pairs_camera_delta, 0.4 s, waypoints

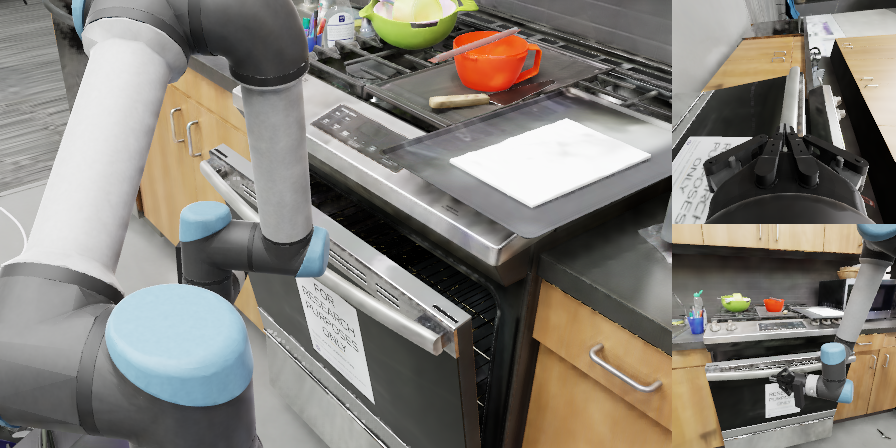R -170 22 1416, 11 -40 91, 2 -92 -40, 2. Camera 649, 0 -85 -52

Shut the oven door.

position x=+2 y=+5 z=+2 rotation rx=+1.9 ry=-1.2 rz=-0.8 grip=-2
